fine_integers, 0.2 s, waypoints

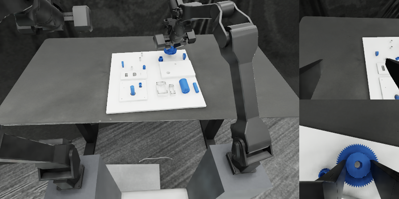R 552 -124 63, 48 11 -87, 22 -98 -1, 30. L 357 245 276, 75 -1 -66, -1 -100 0, 86. Camera -171 32 533, 65 -4 -76, -8 -100 -1
55210,-12438,6260,-29601,-3236,-7822,3001,35728,24495,27643,28556,-117,12920,8600

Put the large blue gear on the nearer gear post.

54701,-5354,6262,-29258,-4907,-7664,2448,35743,24499,27691,28553,-129,12945,8600
